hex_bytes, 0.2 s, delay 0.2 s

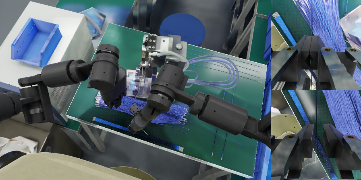R 10 865 264, -13 98 15, 71 -1 70, 16. L -71 853 340, -1 100 0, 70 0 71, 1. Camera 938, 0 91 42, 100 0 0

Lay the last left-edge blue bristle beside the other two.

8017FE805800800800FFF8028057FF800800800FFF
